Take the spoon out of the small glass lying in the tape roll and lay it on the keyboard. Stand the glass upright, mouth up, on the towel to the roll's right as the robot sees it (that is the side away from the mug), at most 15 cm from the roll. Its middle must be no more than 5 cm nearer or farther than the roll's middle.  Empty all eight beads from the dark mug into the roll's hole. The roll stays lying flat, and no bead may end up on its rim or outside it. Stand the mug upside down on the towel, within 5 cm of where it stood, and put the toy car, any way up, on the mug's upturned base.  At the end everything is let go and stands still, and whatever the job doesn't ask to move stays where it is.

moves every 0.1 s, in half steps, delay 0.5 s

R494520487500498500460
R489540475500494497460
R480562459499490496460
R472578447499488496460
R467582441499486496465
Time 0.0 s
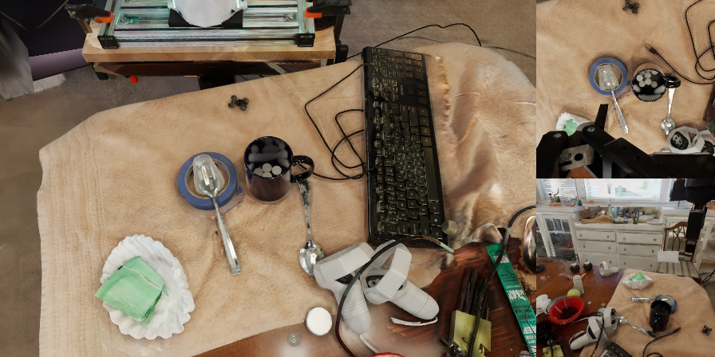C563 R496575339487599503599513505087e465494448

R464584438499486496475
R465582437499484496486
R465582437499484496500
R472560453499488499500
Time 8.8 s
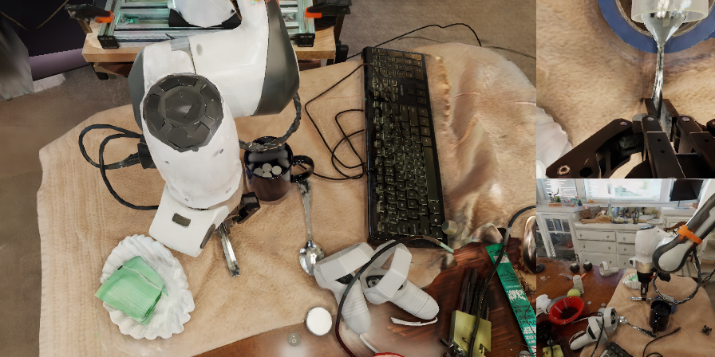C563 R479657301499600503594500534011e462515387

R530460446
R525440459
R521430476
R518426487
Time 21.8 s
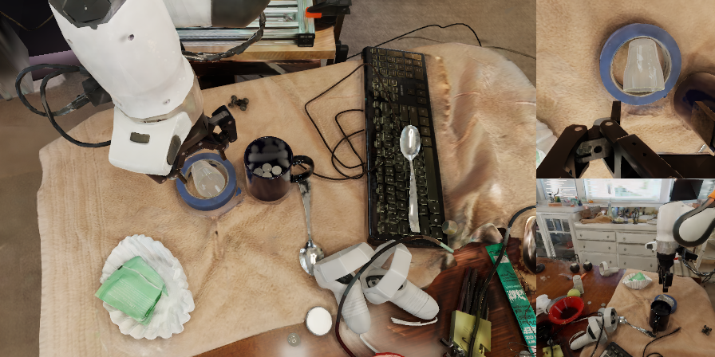C563 R472637321509599508584488552067e459500409

R498502494496496496500
R498500494496496496500
R498500494496496496500
R499500496496498496500
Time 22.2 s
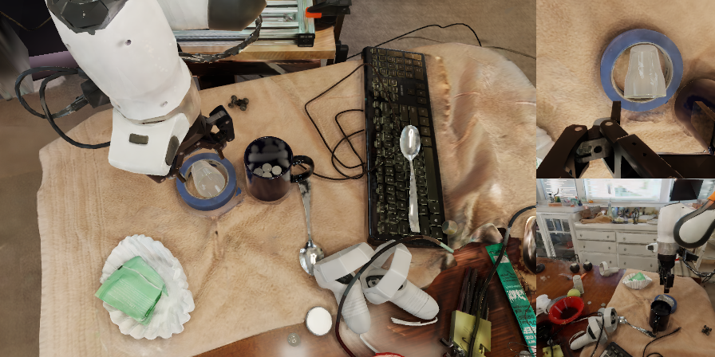C563 R471639322509599509584488553067e459500409

hold
hold
hold
hold
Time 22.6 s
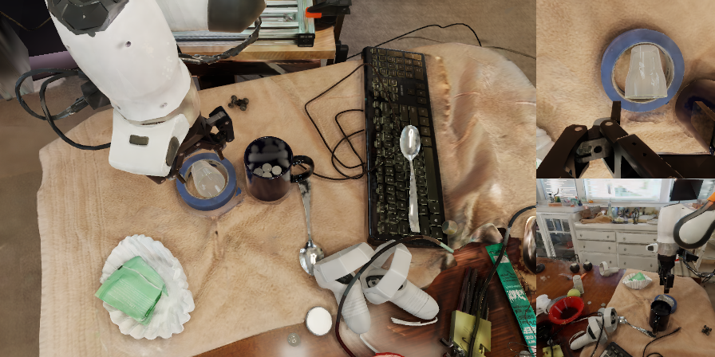C563 R471639321509599508583488554067e459501409

hold
hold
R504518502
R505536503500500497500
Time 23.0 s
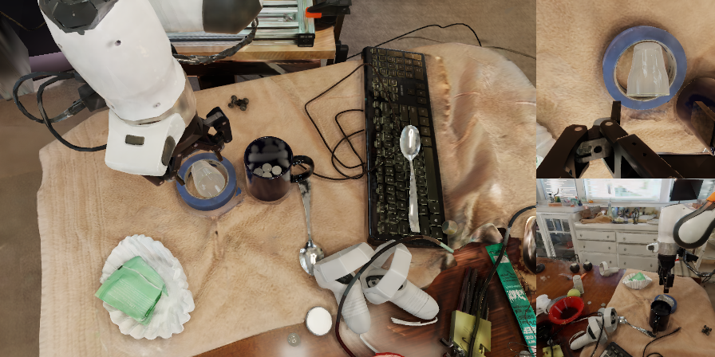C563 R471639321511599507583487555067e459501409

R508554503499498496500
R508562503
R510560502
R508550500
R509540498500500497500
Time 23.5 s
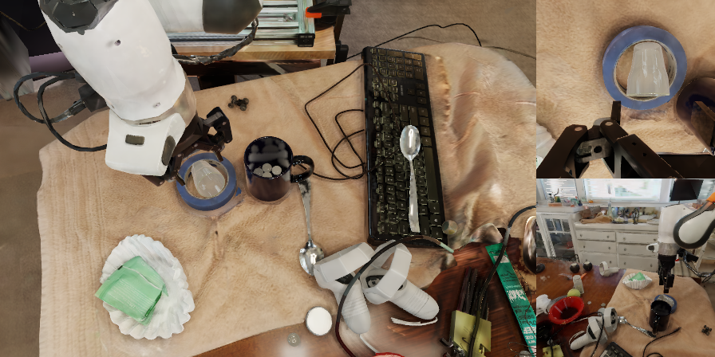C563 R471640321511599507583487555067e459501408

R509530498
R509526498
R509524498500498497500
R509522498
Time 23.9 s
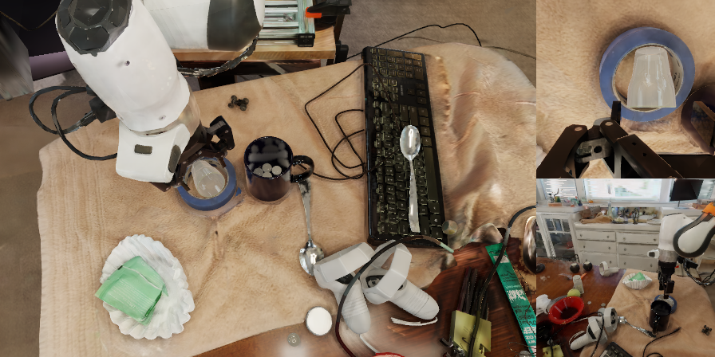C563 R471648322512599506582486555067e458503404

R509524498
R509518498
R509514498
R509508498
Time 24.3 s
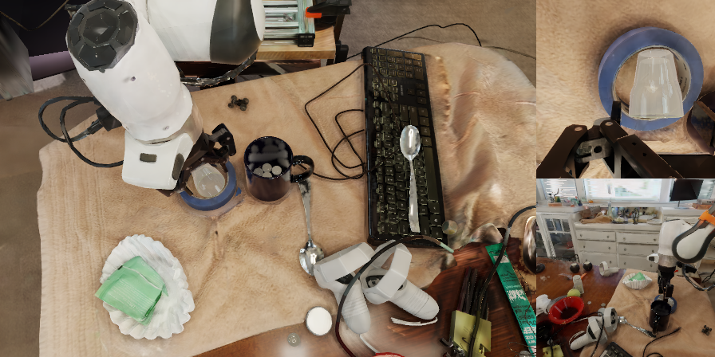C563 R472652322513599506582486555067e458505401

R507504496
R507502496
R507502496
R507502496
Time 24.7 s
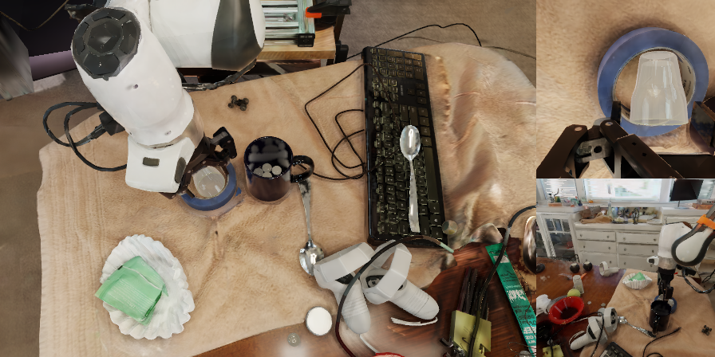C563 R472655323513599506582485556067e458506399

R504502496
R502502496
R499502496
R499502496
hold
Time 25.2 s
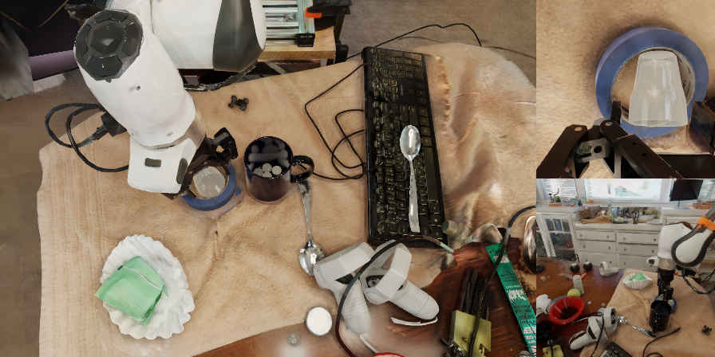C563 R473655323514599506582485556067e457506399

hold
hold
hold
hold
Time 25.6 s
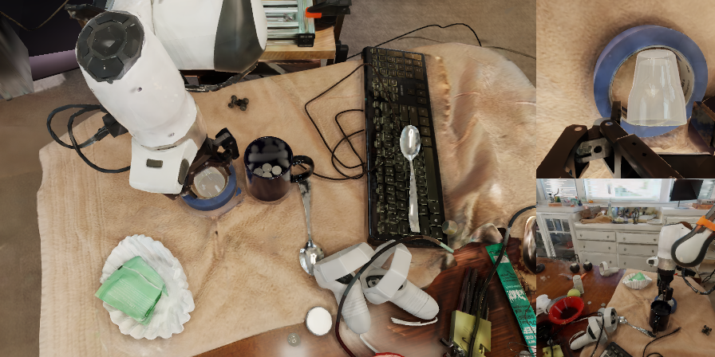C563 R473655322514599506582485556067e457506399

hold
R500498503500500500460
R500498503500500500460
R500498503500500500460
R499498501500500500460
R499498501500500500460
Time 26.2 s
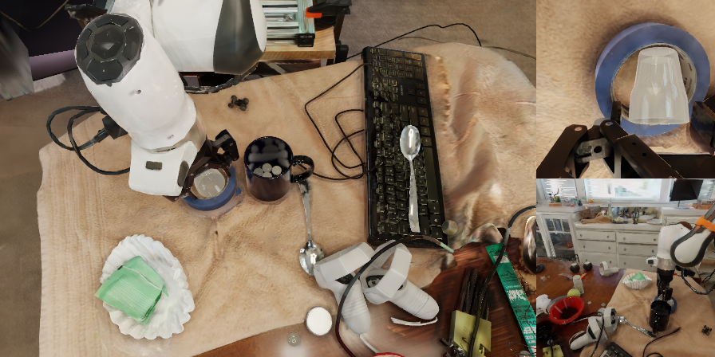C563 R473655322514599506582485556065e457506398

R499498501500500500460
R501478499499496496490
R503456495496494493490
R503434495493484483490
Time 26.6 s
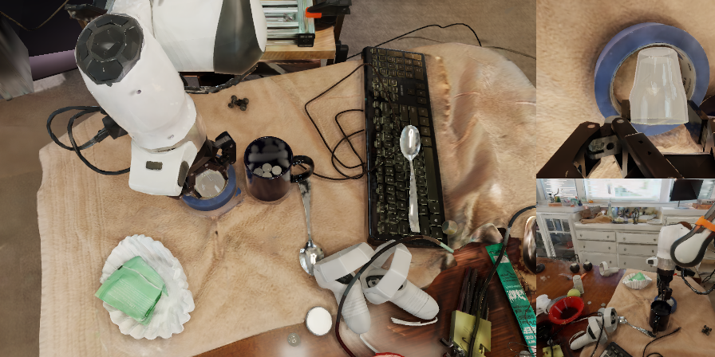C563 R473655322514599506582485556052e457506398

R499414499490476474490
R490420506488468468490
R479432513486464464490
R472454520486462464490
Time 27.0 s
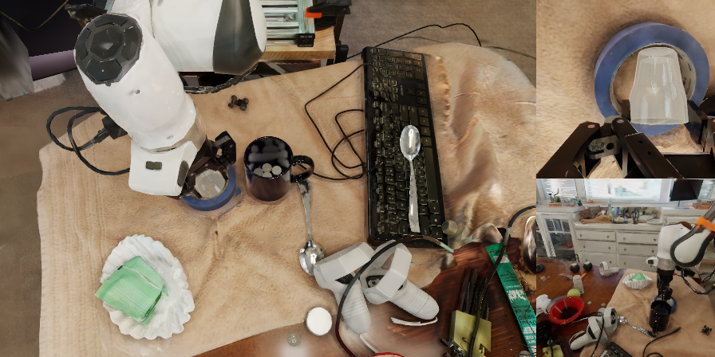C563 R473654321517598505580484557052e456505400

R472470522487460461490
R472482522487460461490
R474486515485460459490
R474488510485460459490
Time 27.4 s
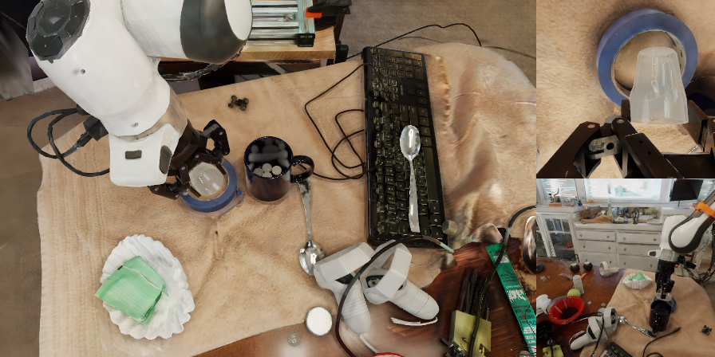C563 R472644320532595501568476570052e454503404

R476492503484460458490
R476494500485460457490
R476496500485460457490
R473498500485460457490
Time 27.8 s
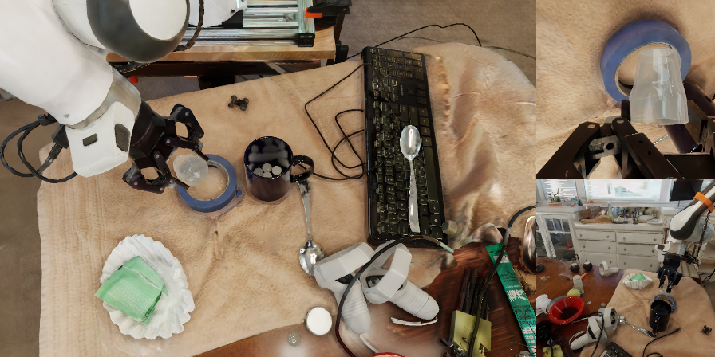C563 R466642323549587502548472583052e449503406

R472498498484460455490
R470498500486460454490
R466500501487458455490
R463504504487458458490
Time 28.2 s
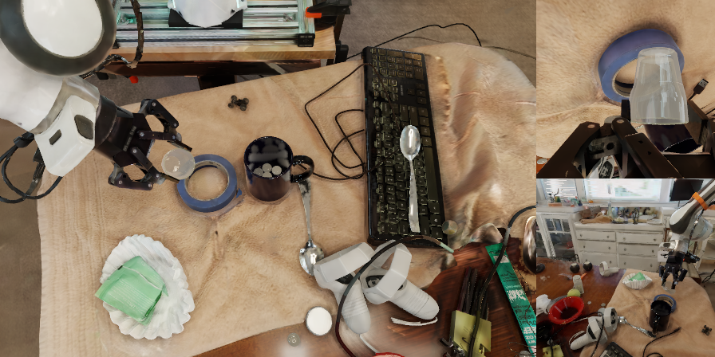C563 R462641325562578505528472592052e442506404

R460508506488456460490
R460510509488456460490
R458514510488454460490
R463524509489456461490
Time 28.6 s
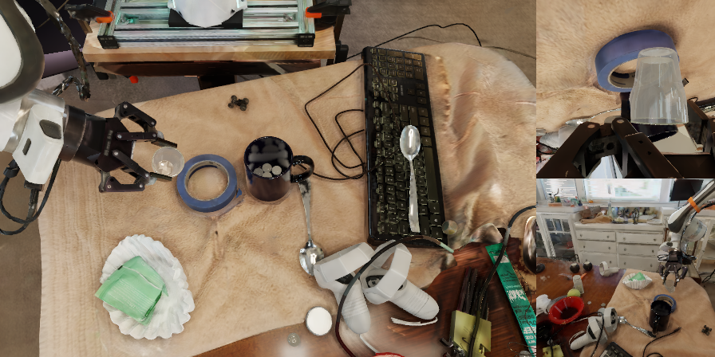C563 R458640325576564511505478597052e433512399

R468532507491460465490
R476532506494466473490
R484532506497474481490
R487526506501480489490
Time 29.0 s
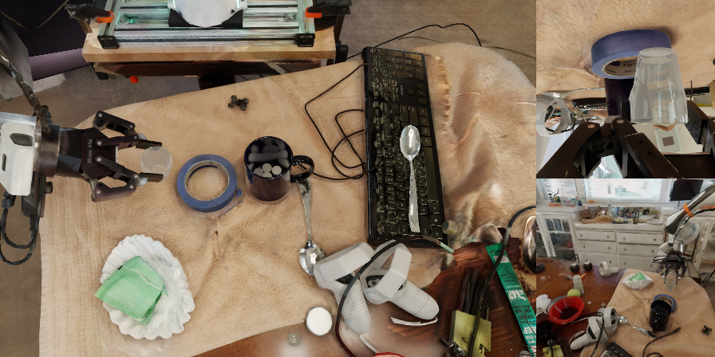C563 R453640326585549521482488598052e423523393

R488522508502484493490e472548490
R488518511502486496490e475542496
R488518513502488496490
R486518515504490496490
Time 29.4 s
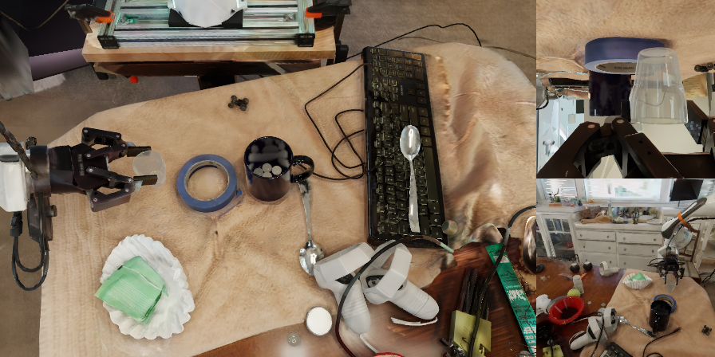C563 R450644325588537531467499594052e416535388

R488514516506490498490
R491510516506490500490
R492504515506490500490
R492502515504490502490
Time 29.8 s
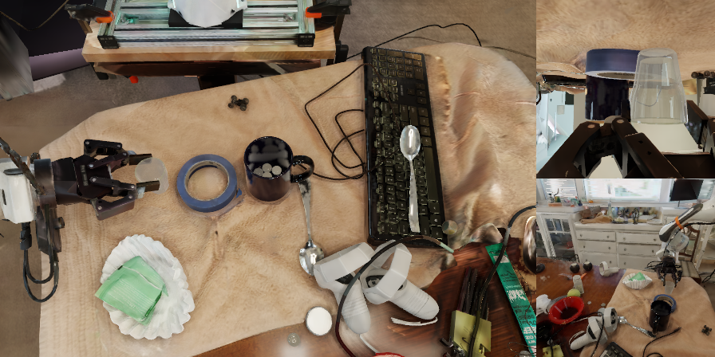C563 R450647325588535533464502593052e413540386

R493500517504490502490
R492502518504490502490
R494502514506492500490
R497502508504496502490
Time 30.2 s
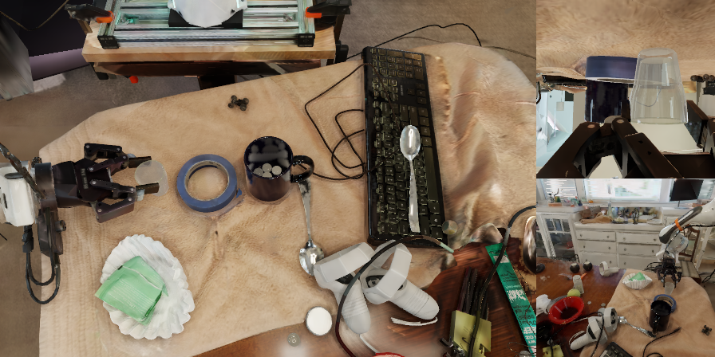C563 R450648325588534533464502593052e412542386

R500502503
hold
hold
hold
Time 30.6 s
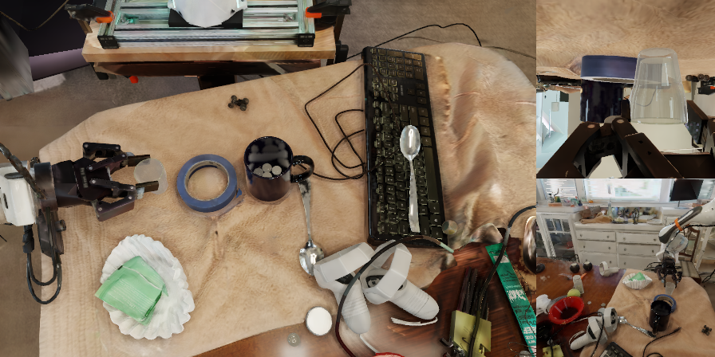C563 R449648326587534536461501592052e412543386

R501500499503500500535
R500500500501500501535
R500500500501500501535
R500500500500500500527
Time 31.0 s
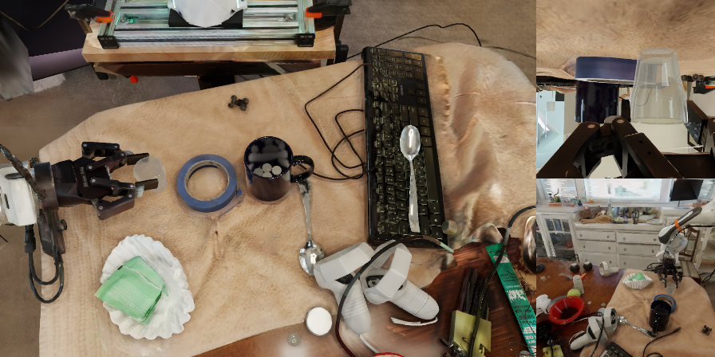C563 R449649327586534537460501592052e412543386

R483484493500500503517e488500511
R465468485498500504508e486498515
R475450484495502518500
R491438487491504532500
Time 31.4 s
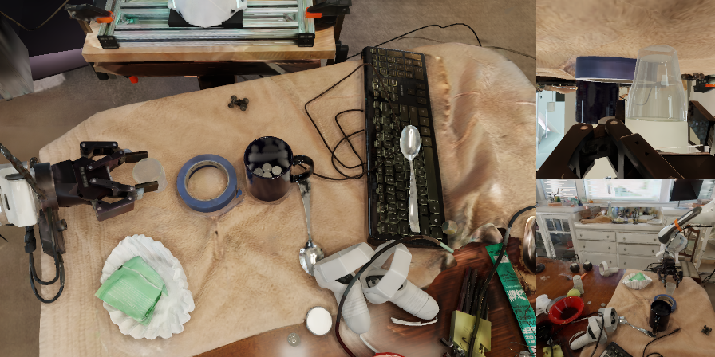C563 R449648327586534537460500592075e411543386

R511432498488504543500
R531432507484504554500
R541438519484504560500
R545448529485506564500
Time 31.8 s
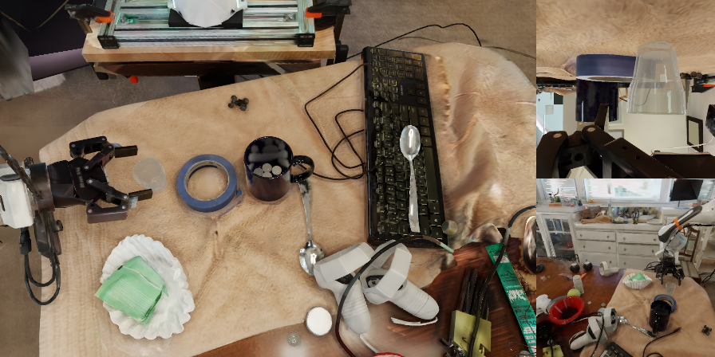C563 R446646325585536538460499592087e412541387

R548460535483506566500
R545470538483506566500
R545478538482506564500
R543484536482508564500
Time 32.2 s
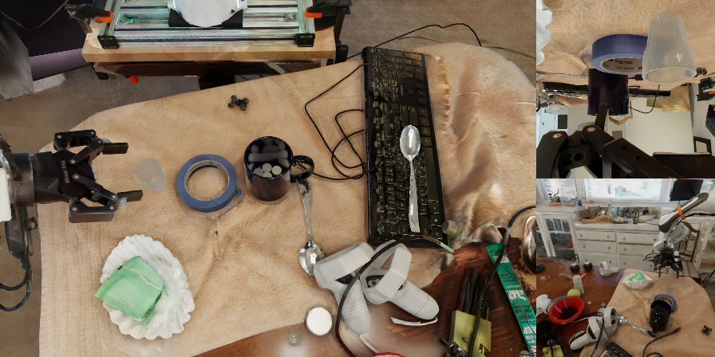C563 R450635321576556534462496592087e420526392

R545490535482508564500
R543494534481508563500
R546498531482508561500
R547500528481508560500
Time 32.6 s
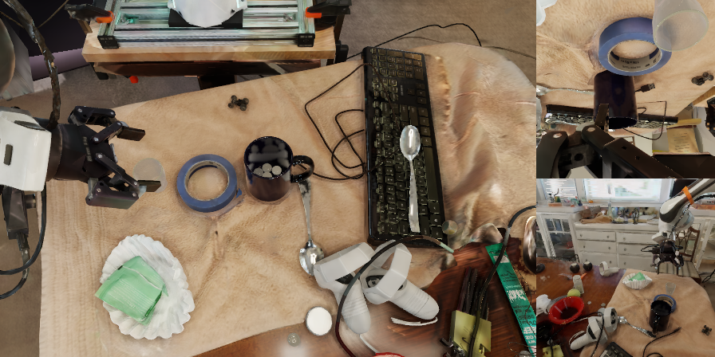C563 R459629321557577529465492593087e435510401

R547502525481508560500
R547504523478508560500
R547504520478508560500
R549504518478508557500
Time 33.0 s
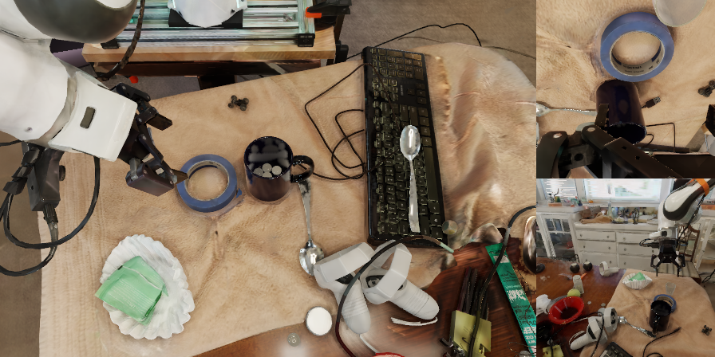C563 R468627323533592523469488594087e449502409

R549502516478508554500
R552502513477508553500
R552502510479508551500
R554504513481506551500
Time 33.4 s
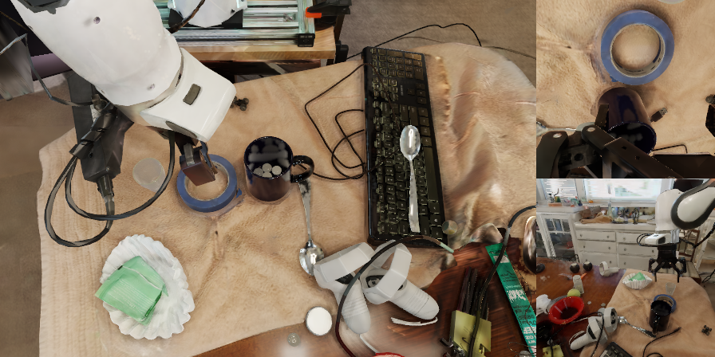C563 R478627325504599516474486596087e458499414

R559506512484506552500
R562506506486508550500
R565510501486508550500
R568512498487508549500
